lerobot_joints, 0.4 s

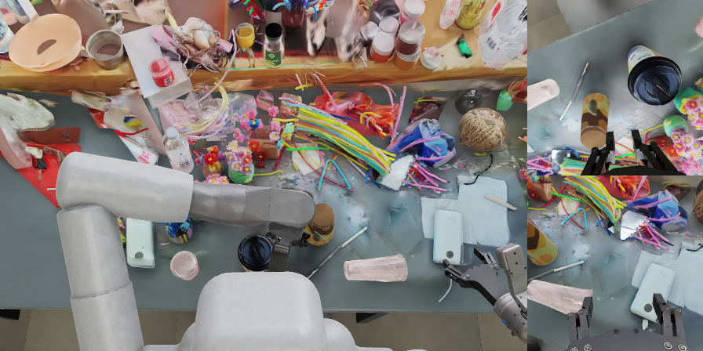R joints -54 22 57 -117 23 24 60, 252 -438 215, 75 30 -59, 36 -93 -3, 72. L joints -113 11 106 -110 -11 -11 -72, 276 -43 265, 5 -1 -100, 27 96 0, 21. Camera 21 5 1315, 36 0 -93, 1 -100 0
{"right_j1.pos": -53.8, "right_j2.pos": 22.5, "right_j3.pos": 57.5, "right_j4.pos": -117.1, "right_j5.pos": 23.3, "right_j6.pos": 24.3, "right_j7.pos": 59.7, "right_grip.pos": 100, "left_j1.pos": -112.9, "left_j2.pos": 11.0, "left_j3.pos": 106.3, "left_j4.pos": -109.6, "left_j5.pos": -11.2, "left_j6.pos": -11.1, "left_j7.pos": -71.7, "left_grip.pos": 30}

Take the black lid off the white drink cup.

{"right_j1.pos": -53.8, "right_j2.pos": 22.5, "right_j3.pos": 57.5, "right_j4.pos": -117.1, "right_j5.pos": 23.3, "right_j6.pos": 24.3, "right_j7.pos": 59.7, "right_grip.pos": 100, "left_j1.pos": -115.4, "left_j2.pos": 18.6, "left_j3.pos": 118.1, "left_j4.pos": -109.8, "left_j5.pos": -32.8, "left_j6.pos": 5.9, "left_j7.pos": -67.8, "left_grip.pos": 30}
